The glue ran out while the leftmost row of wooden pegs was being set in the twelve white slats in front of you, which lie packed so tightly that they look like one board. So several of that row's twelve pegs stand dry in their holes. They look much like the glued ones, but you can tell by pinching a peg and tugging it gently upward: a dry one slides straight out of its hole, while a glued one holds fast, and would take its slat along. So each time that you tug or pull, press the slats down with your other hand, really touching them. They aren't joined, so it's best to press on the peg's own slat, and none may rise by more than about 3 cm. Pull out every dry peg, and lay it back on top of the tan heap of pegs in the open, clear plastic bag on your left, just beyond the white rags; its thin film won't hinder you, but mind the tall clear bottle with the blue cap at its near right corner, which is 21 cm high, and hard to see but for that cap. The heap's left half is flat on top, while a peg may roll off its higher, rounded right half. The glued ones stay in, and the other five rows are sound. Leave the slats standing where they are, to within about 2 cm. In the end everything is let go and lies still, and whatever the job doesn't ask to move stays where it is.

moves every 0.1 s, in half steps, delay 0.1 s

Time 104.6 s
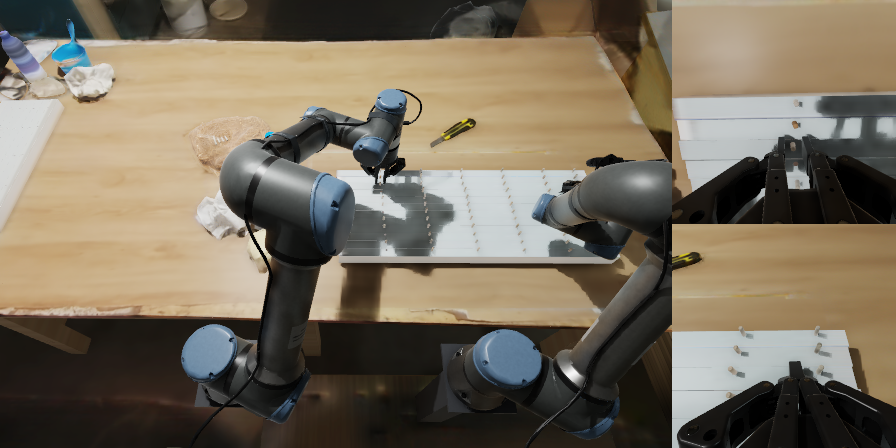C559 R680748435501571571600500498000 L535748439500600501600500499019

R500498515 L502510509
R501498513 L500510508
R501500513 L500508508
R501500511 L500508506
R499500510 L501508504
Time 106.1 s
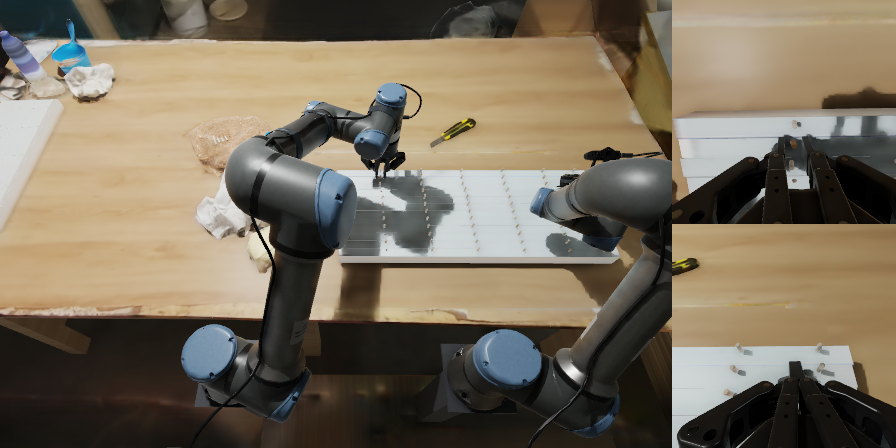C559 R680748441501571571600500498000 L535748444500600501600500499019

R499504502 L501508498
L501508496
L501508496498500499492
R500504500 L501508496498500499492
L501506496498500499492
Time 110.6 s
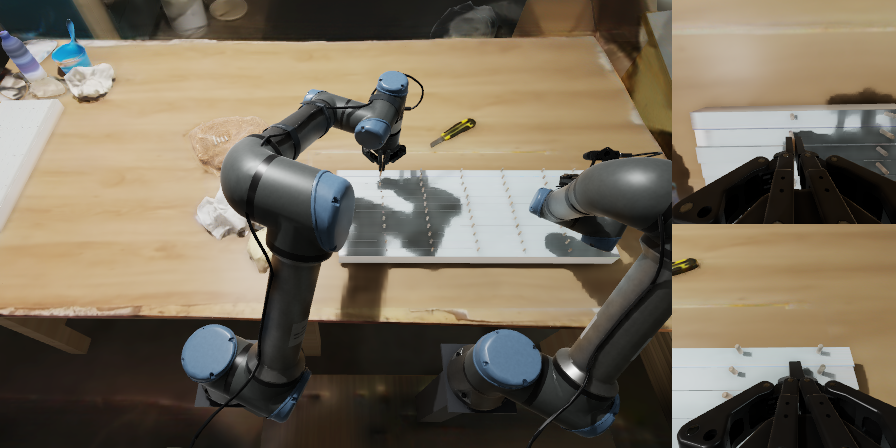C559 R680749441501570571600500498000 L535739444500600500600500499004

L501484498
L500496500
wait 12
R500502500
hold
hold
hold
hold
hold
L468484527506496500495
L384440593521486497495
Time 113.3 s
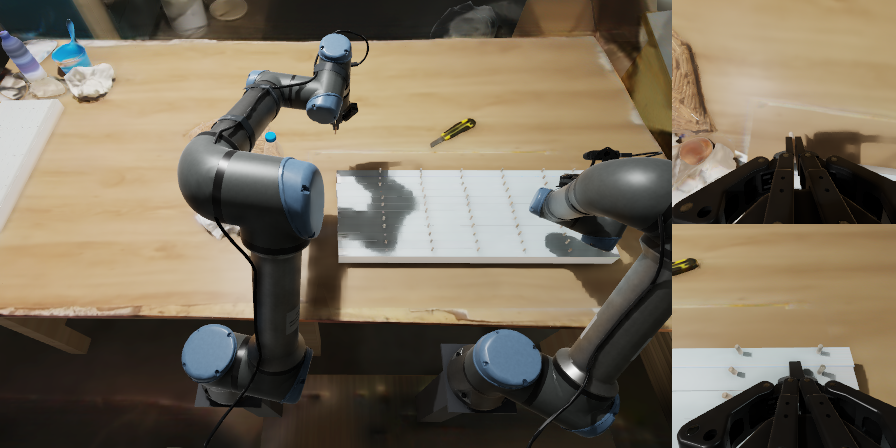C559 R680749441501570571600500498000 L481711476495595530598498522004

L294398544529476508495
L356430522519484507495
L377440517517486507495
L473482501
L501496498
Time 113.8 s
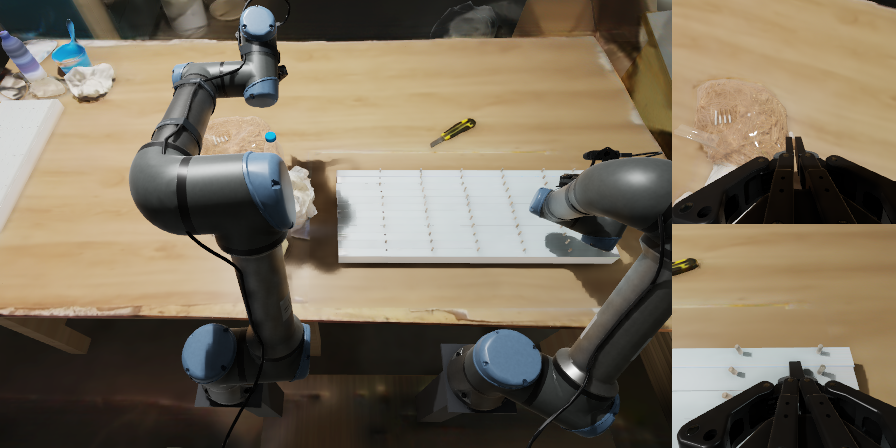C559 R680749441501570571600500498000 L449696483486589542594499533004

L501496498
L502494501
L502494501
L502496501
hold
hold
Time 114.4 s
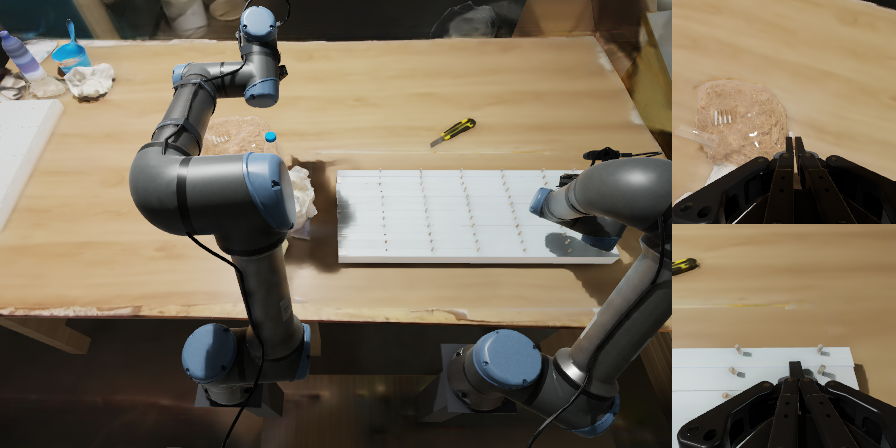C559 R680749441501570571600500498000 L450696483486589543594499533004

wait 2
L493508502
L476528514502496501495
L449560528506494502495
L423594540509490505495
L405616539511490505495
L394628534511486507495
L387634522511486507495
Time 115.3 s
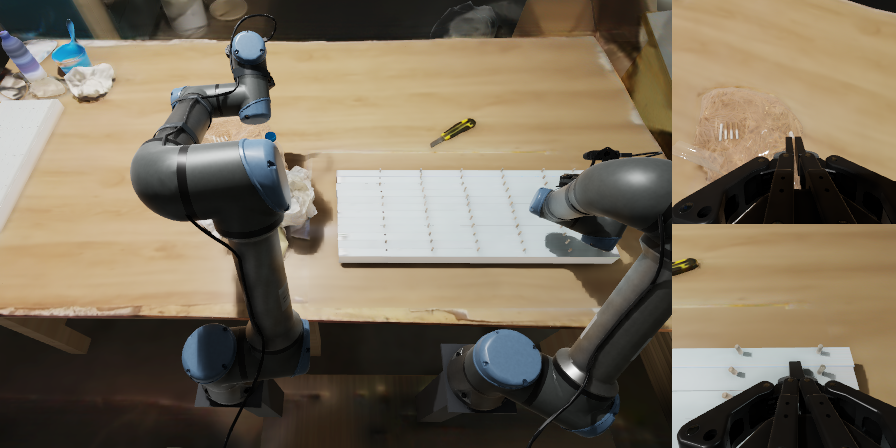C559 R680749441501570571600500498000 L433715490480585549592499540004

L389630512511486507495
L395618499511488507495
L411600491509490506495
L431578488507492506495
L457552491503494503495
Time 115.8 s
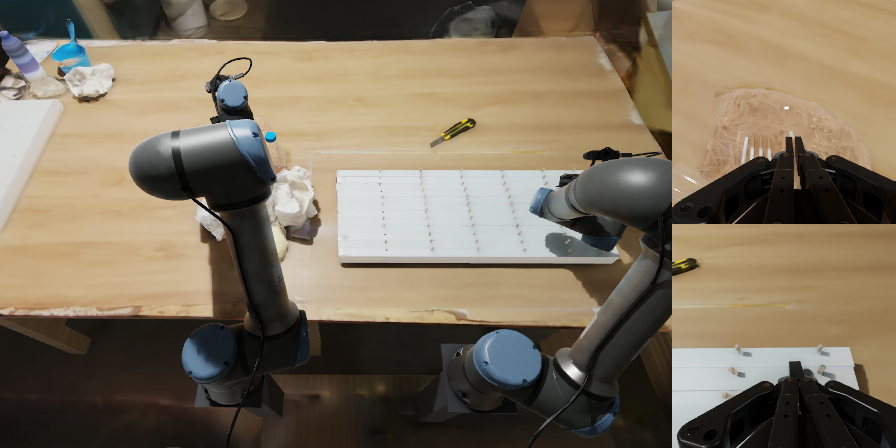C559 R680749441501570571600500498000 L411739491471579554588500548004

L481528495
L495512497
L499508498
L499506498
L498506499
L498506499
L498506499
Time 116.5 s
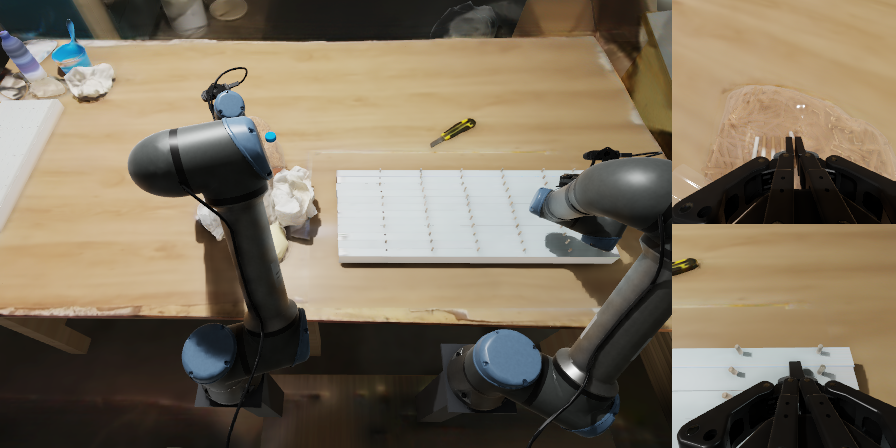C559 R680749441501570571600500498000 L409741490470579554587500549004

hold
hold
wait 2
L500500500500500500515
L500500500500500500515
L500500500500500500515
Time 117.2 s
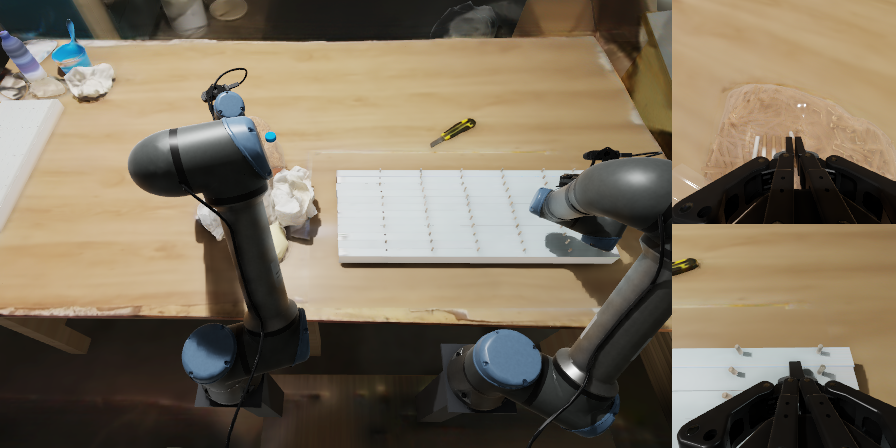C559 R680749441501570571600500498000 L409742490470579553587500549009

L500500500500500500505
hold
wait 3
L506494502
L523476506499504498500
L549448511495506497500
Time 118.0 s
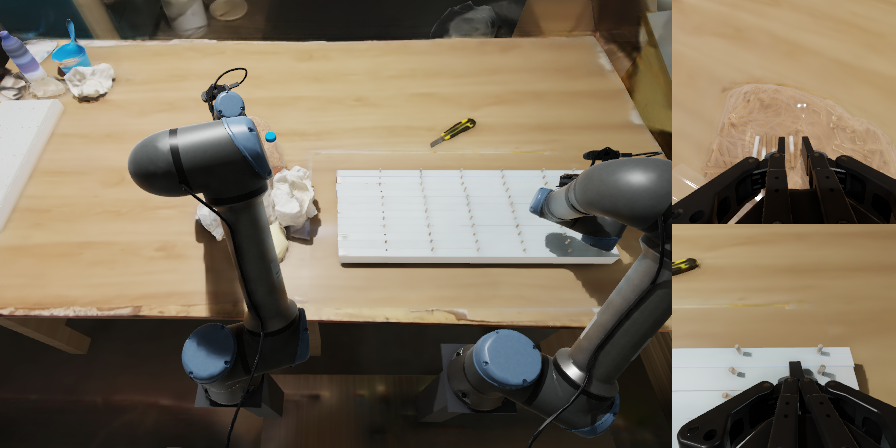C559 R680749441501570571600500498000 L409742490470580553587500549019

L573414515493510494500
L591394510489512493500
L603380501489514493500
L611370488487514493500
L611368478487514494500
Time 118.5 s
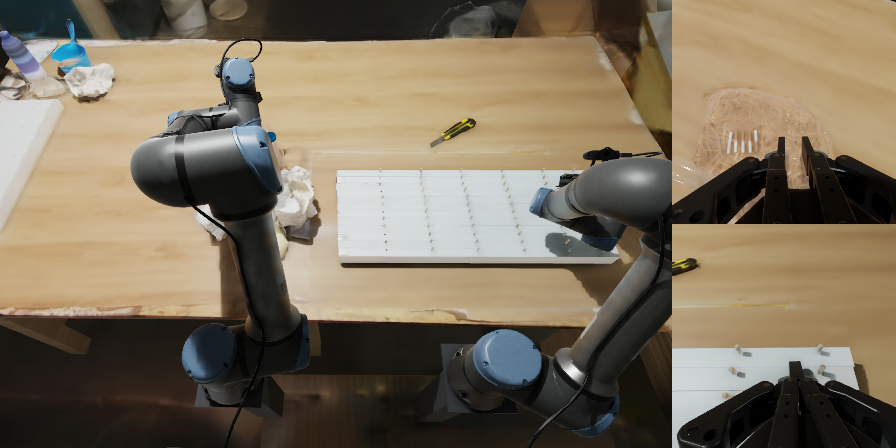C559 R680749441501570571600500498000 L427722492478585549591499542019

L604372468489512495500
L590388464491510495500
L569412465493508496500
L544442476495506497500
L522472487
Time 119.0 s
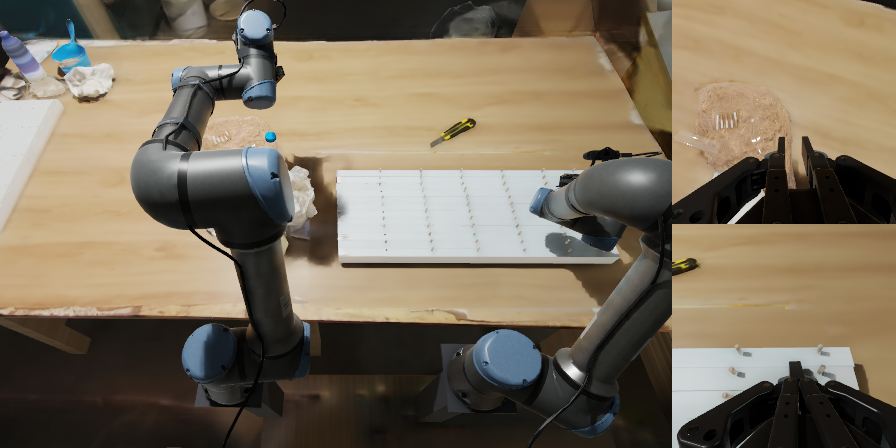C559 R680749441501570571600500498000 L447698485486589543594499534019

L507488498
L502494499
L501494498
L501496498
L502496499
hold
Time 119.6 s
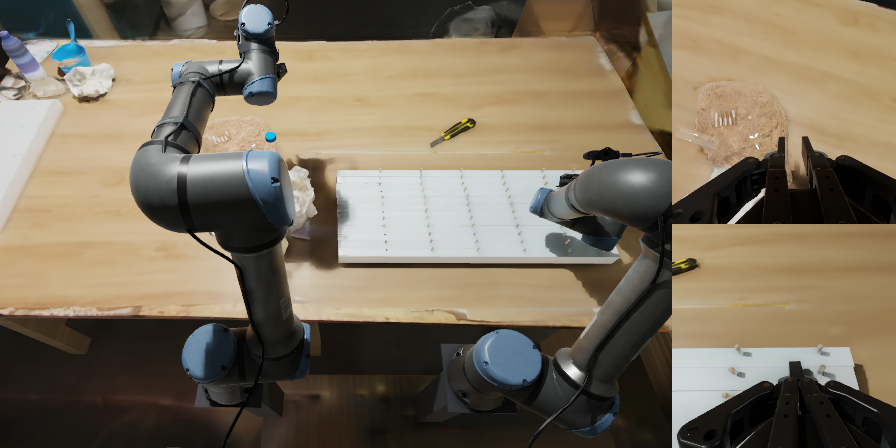C559 R680749441501570571600500498000 L449696484486590542594498533019

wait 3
L542522499494506498500
L647580485481518493500
L780652452462534488500
L720622457469526492500
L752638418462530494500
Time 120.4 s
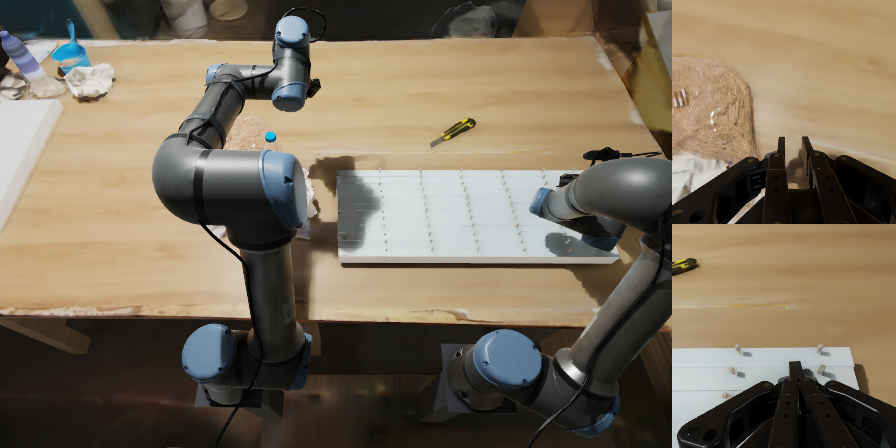C559 R680749441501570571600500498000 L486715477497596528598498518019

L776656373457532497500
L742636384461528498500
L679608386468522502500
L618572413479514503500
L598562427483512502500
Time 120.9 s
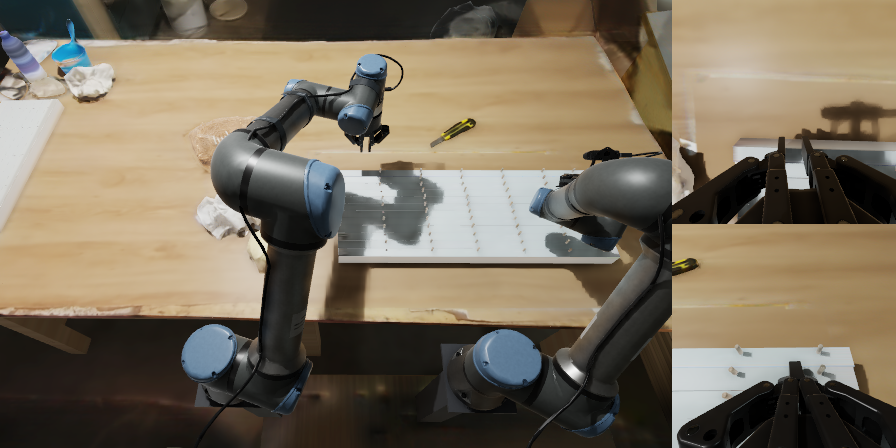C559 R680749441501570571600500498000 L528738456500600504600500501019

L521518483
L499504502
L499504502
L499504502
L498504501
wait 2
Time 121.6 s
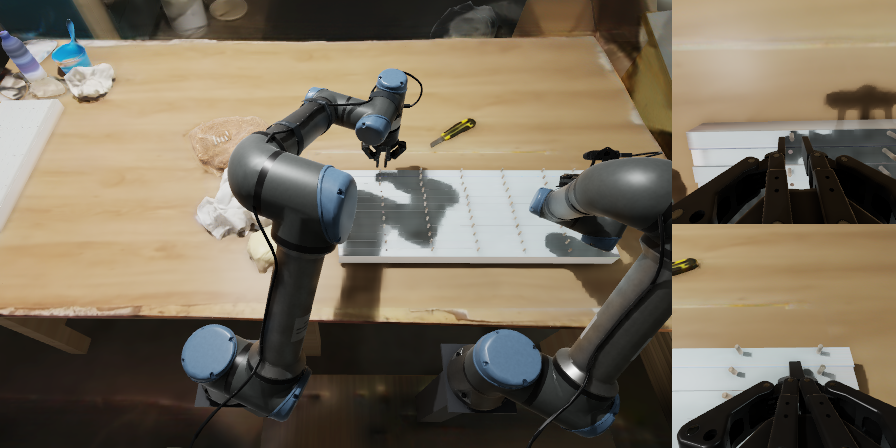C559 R680749441501570571600500498000 L535743450500600500600500498019

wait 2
R498500499 L493504494
R498498499 L486506490
L483506487
R500496500 L484500490
R500496500 L487500493
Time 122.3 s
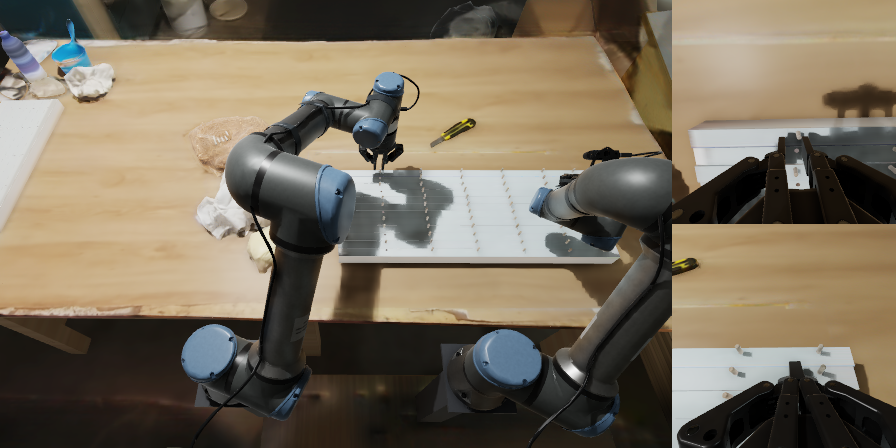C559 R680749441501571571600500498000 L533745448500600499600500498019

R501496504 L493502496
R499496510 L498502499
R500496515 L500504500
R500498515 L498506499
R501498513 L498506499
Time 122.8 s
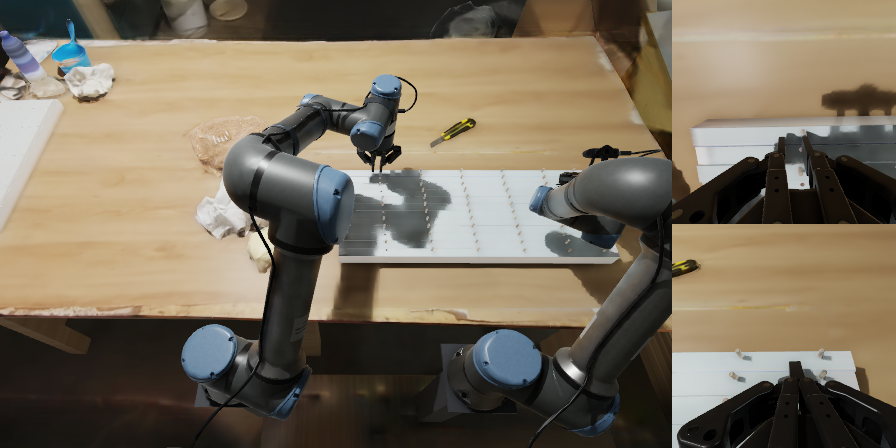C559 R680748443501571571600500498000 L532746448500600500600500498019

R499498512 L499508498
R499500510 L501508498
R499500510 L501508498
R500500508 L501506498
R500498508 L501506498
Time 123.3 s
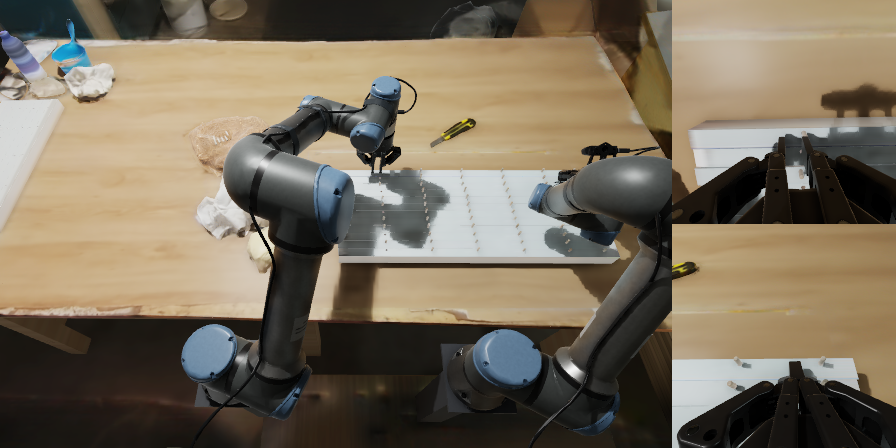C559 R680749445501571571600500498000 L532747448500600500600500498019

R500498506 L499506498
R500498506 L499508498
R500500506 L499510498
R500500506 L499510496
R500500506 L499512496
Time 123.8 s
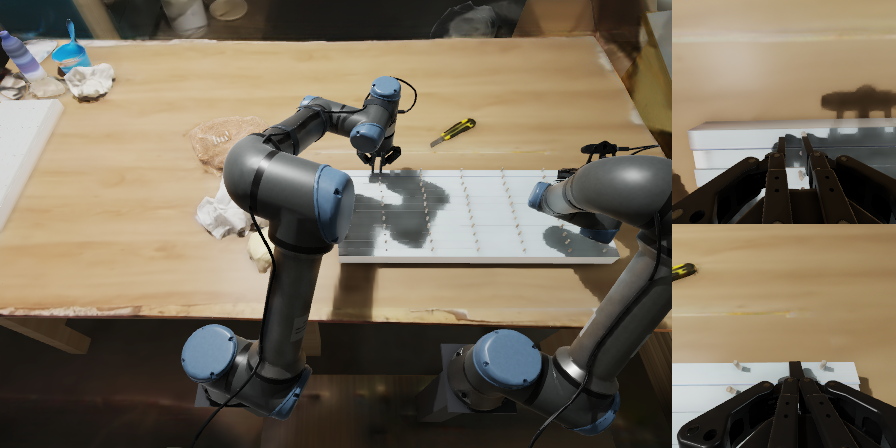C559 R680749446501571571600500498000 L532747448500600501600500498019

R500498506 L500512494
R500498506 L500512494
R501500504 L500514494
R499504502 L500516494
L500518494
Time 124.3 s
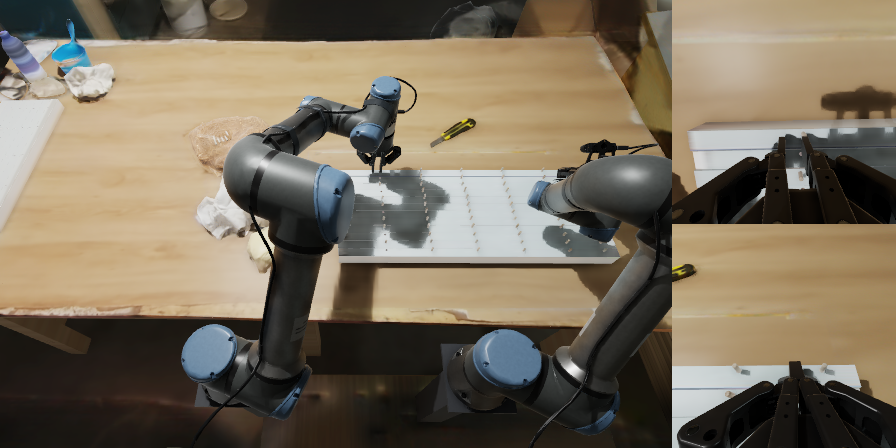C559 R680749447501571571600500498000 L532747449500600501600500498019

R500502500 L498518493498500501493
R500504500 L500518494498500501493
R500504500 L498518493498500501493
L500512494
R500500500 L500500500500500500500
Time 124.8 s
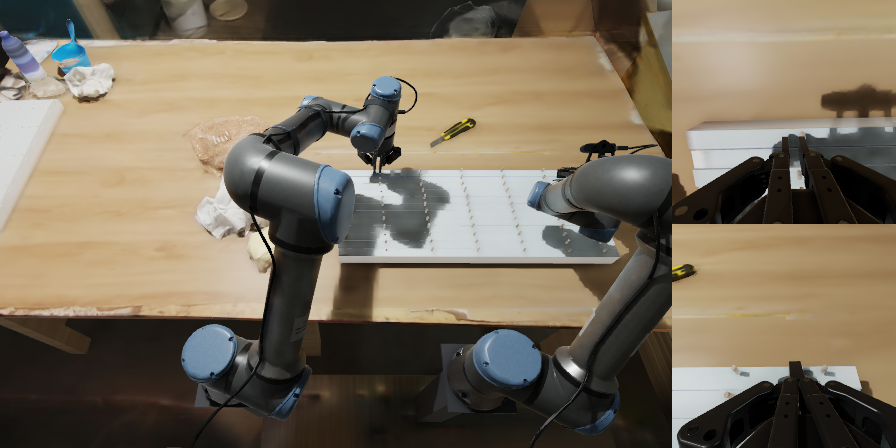C559 R680749447501570571600500498000 L532746448501600500600499498012

L500500500
hold
L499494502
hold
hold
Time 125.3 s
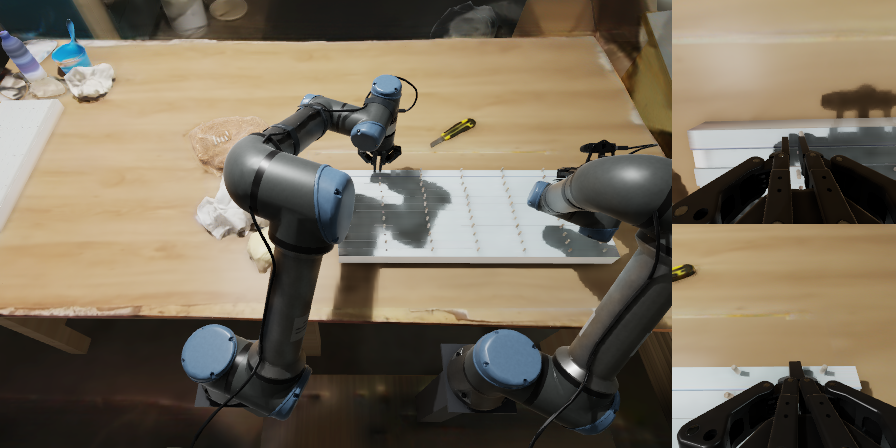C559 R680749447501571571600500498000 L533746449500600500600500498012

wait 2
L504494501502500501508
L506490502500500500508
L511490505500500500508
L513494506
L513500506
L512502503
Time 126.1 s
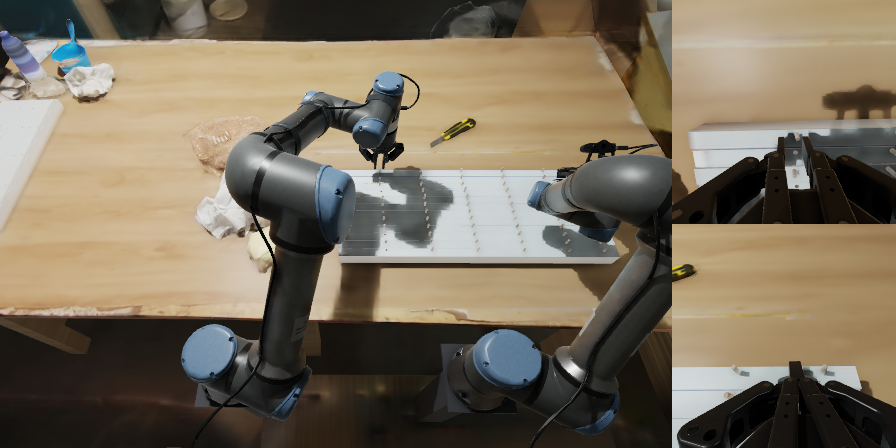C559 R680749447501571571600500498000 L534744450500600500600500498020

L510502503
L506506502
L502510501
L501510498
L501508498
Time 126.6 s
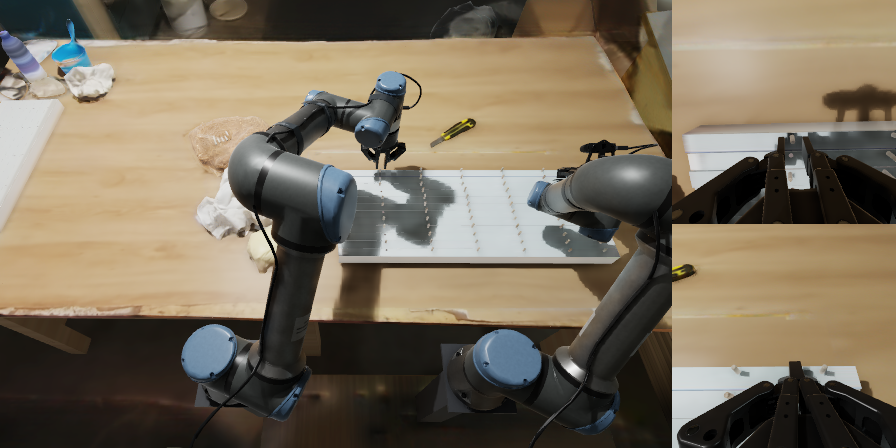C559 R680749447501571571600500498000 L535745450500600500600500498020

L501508498
L502510499
L501510498
L501510498
L501508498
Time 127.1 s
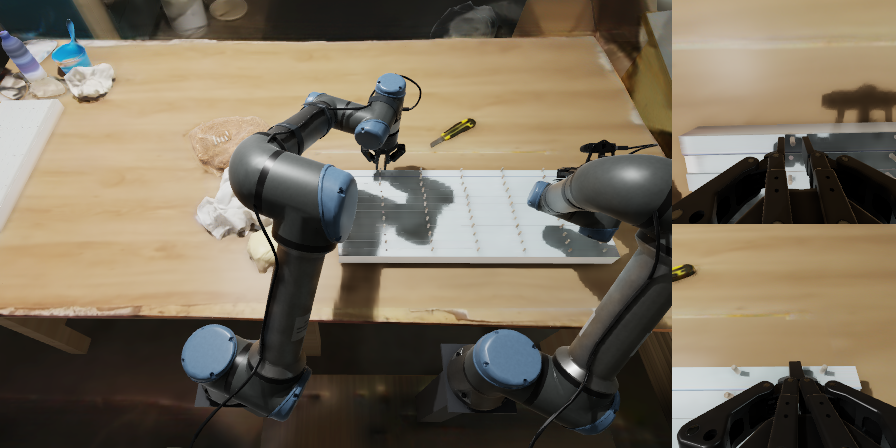C559 R680749447501571571600500498000 L535746450500600500600500498020

L500510500
L501510498
L501510498
L501508498
L501508498
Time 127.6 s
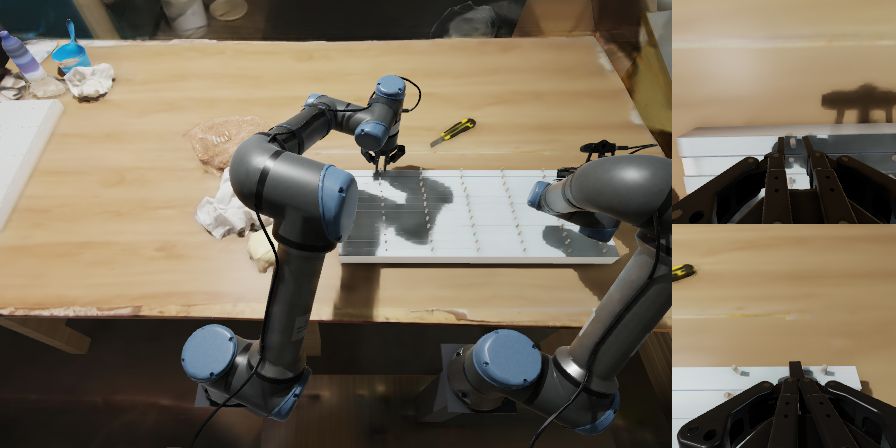C559 R680749447501571571600500498000 L535748450501600500600499498020

R501502498 L501508498
L501510498
R501504498 L500508500
L501506498500500500492
L501504498500500500492
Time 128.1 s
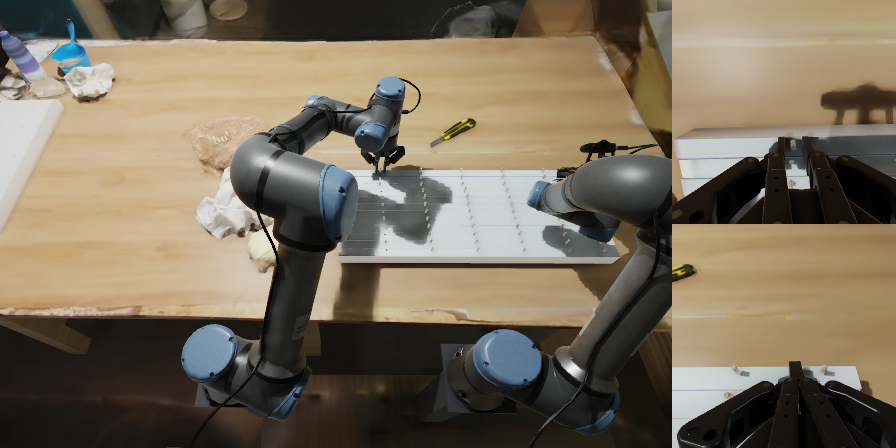C559 R680749448501570571600500498000 L535749450500600500600500498020

L501504498500500500492
L502502501
hold
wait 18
L500500500500500500488
L498500499500500500488
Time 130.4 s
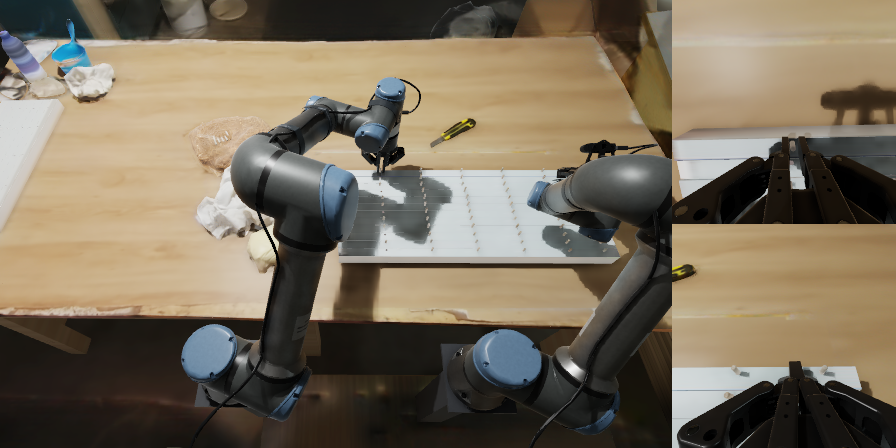C559 R680749448501570571600500498000 L536749450500600500600500498012

L500498500500500500488
L500496500500500500493
L500494500500500500493
L500492500500500500493
L500490500
L500490500
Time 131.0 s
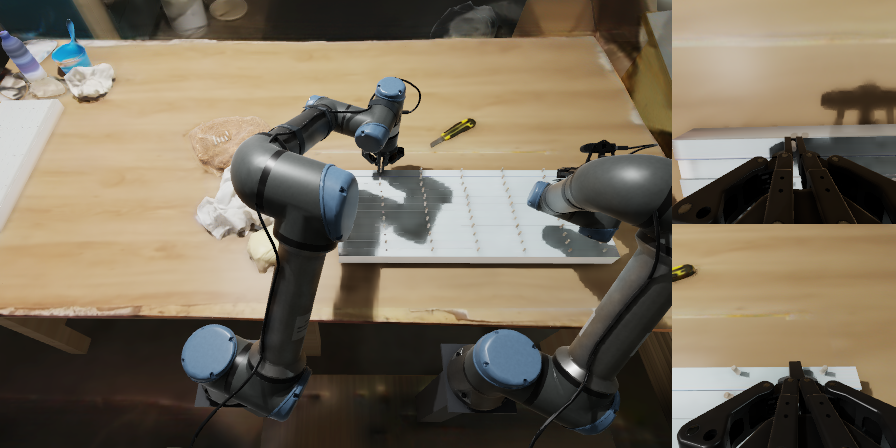C559 R680749448501570571600500498000 L535749450500600500600500498006

L500490500
L500490500
L500490500
L500494500
hold
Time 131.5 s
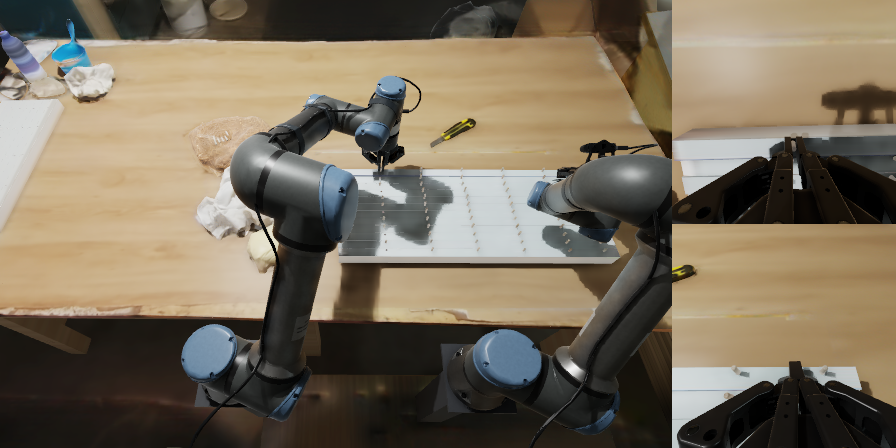C559 R680749448501570571600500498000 L535748450500600500600500498006

R501504498
R501504498
R501504498
R501504498
R501504498
R501504498
R501504498
R501504498
R501504498
R501504498 L500504500500500500514
R501504498 L500508500500500500513
R501504498 L500508500500500500513
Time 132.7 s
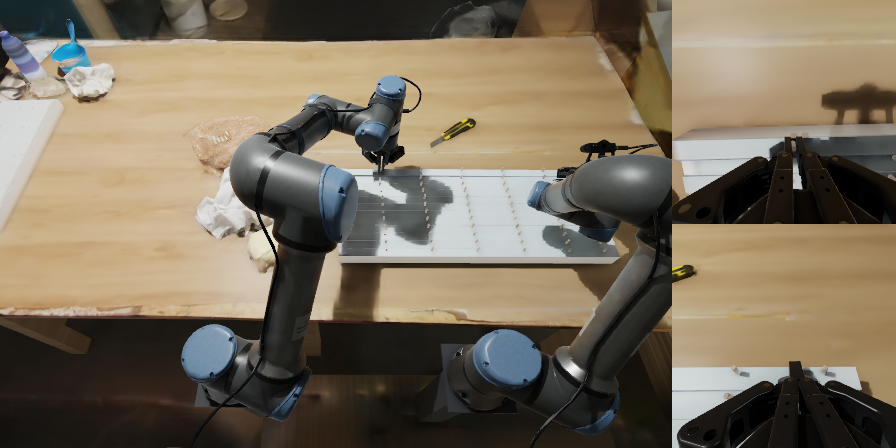C559 R680749448501570571600500498000 L536748450501600501600500498015

L498508499
R501492498 L498494499
R501482498 L500482500
R501474498 L500470500
R502468501 L499468502
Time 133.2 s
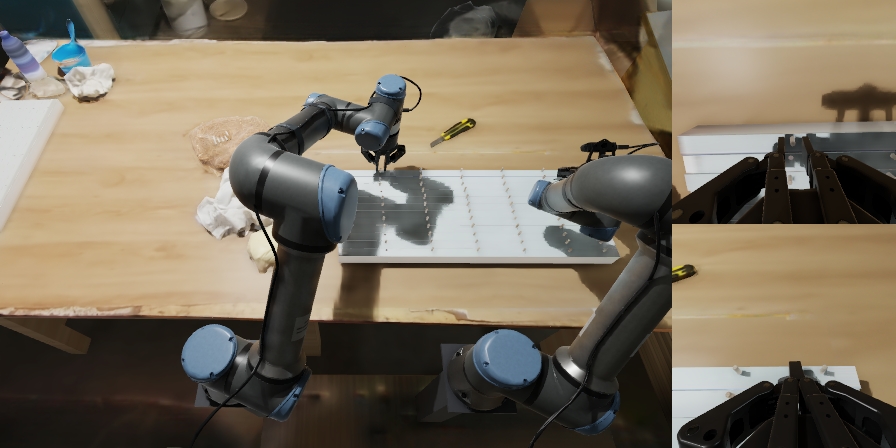C559 R680747447501571570600501498000 L535745450500600500600500498020

R502468501 L500468500
R502470501 L499470502
R502468501501500498530 L500470500500500500520
R502466501501500498530 L500470500500500500520
R501464502502500499528 L500468500500500500520
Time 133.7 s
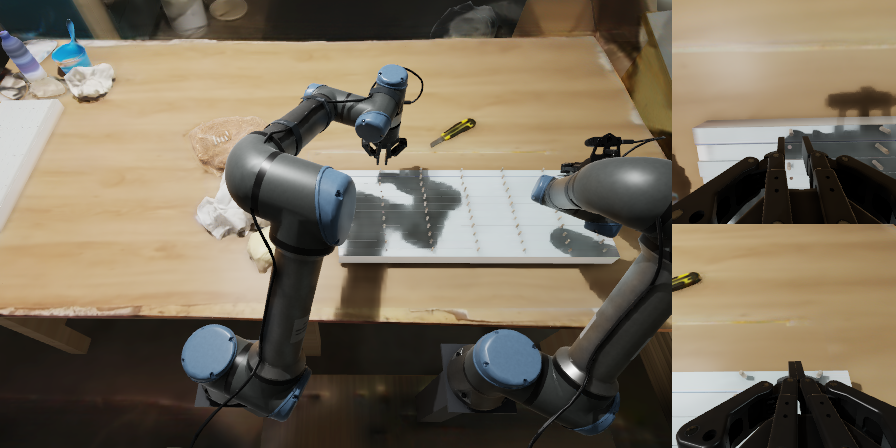C559 R680741447501571570600500498014 L535738450500600500600500498033

R501466502502500501515 L499468502500500500507
R501464502 L499468502
R502464501 L499468502
R502464501 L499466502
R502464501 L500466500
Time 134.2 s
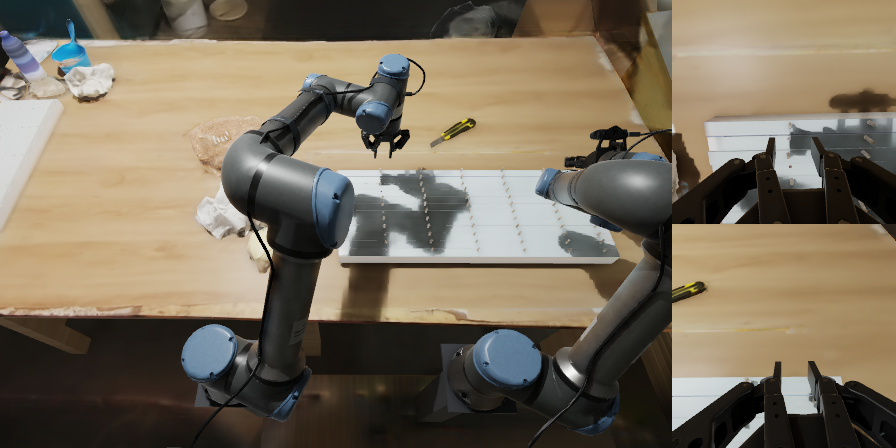C559 R680736447501571570600500498030 L535732450500600500600500498040

R501474502 L500480500
R502486501 L500492500
R502494501
R502494501
R502494501
R502494501
R502494501
R500496500
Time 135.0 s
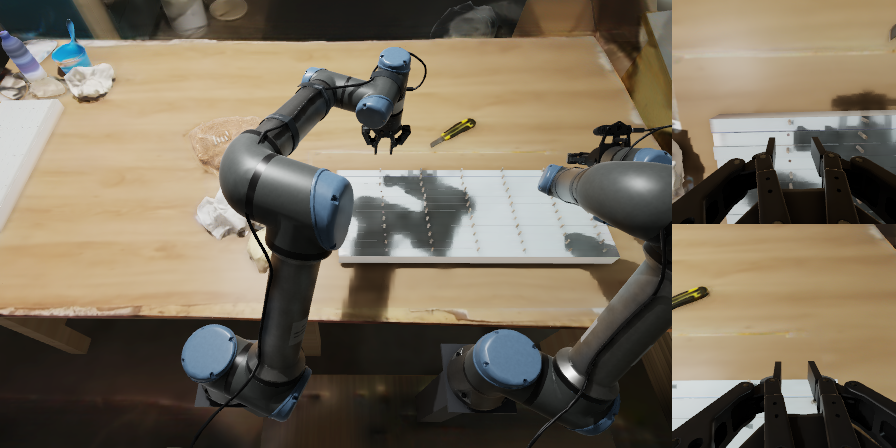C559 R680732447501571571600500498030 L536728450501600501600499498040

hold
hold
hold
hold
hold
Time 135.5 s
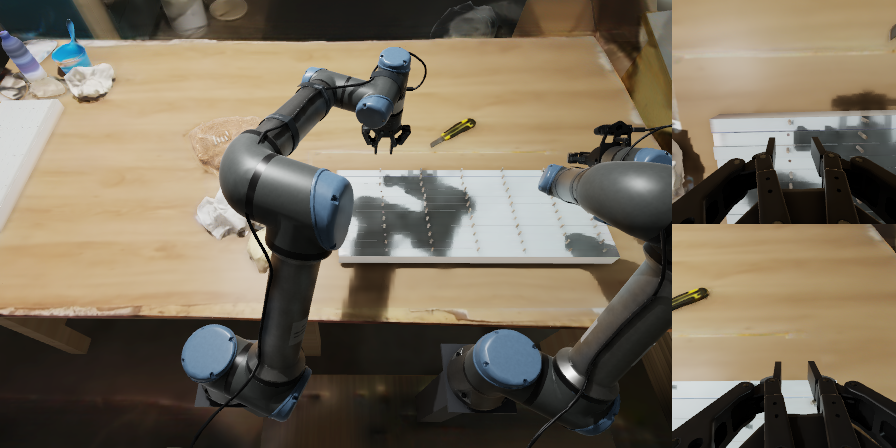C559 R680732447501571571600500498030 L536728450501600501600500498040

hold
hold
hold
hold
hold
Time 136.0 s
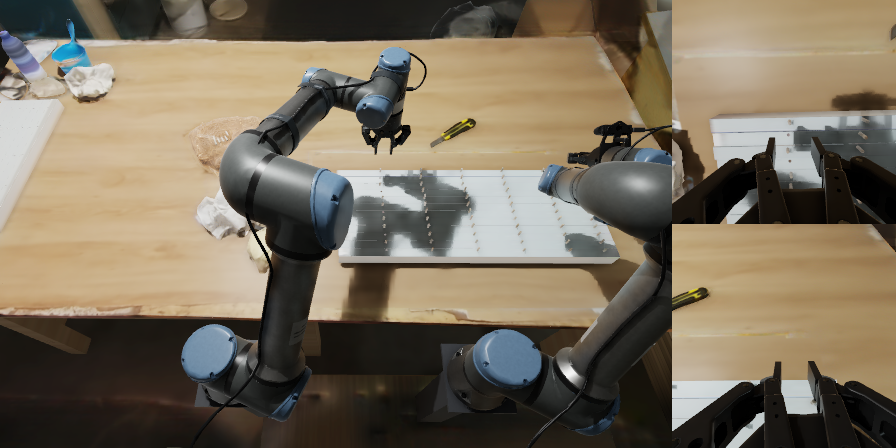C559 R680732447501571571600500498030 L536728450500600500600500498040

hold
hold
hold
hold
hold
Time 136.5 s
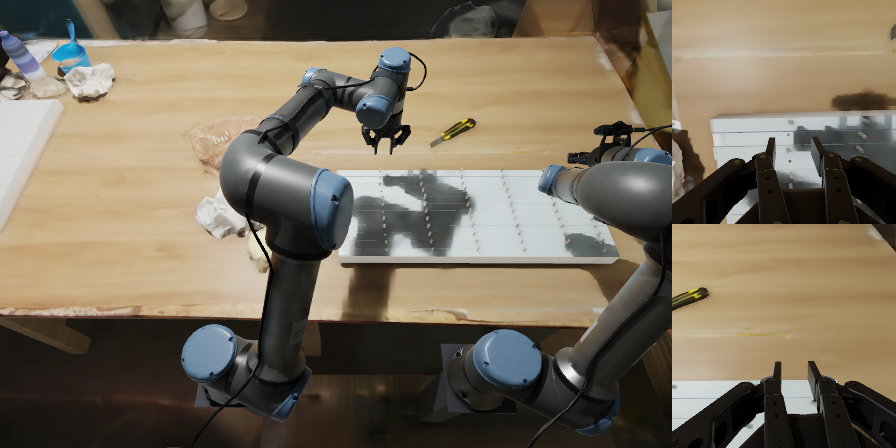C559 R680732447501571571600500498030 L536728450500600500600500498040

done
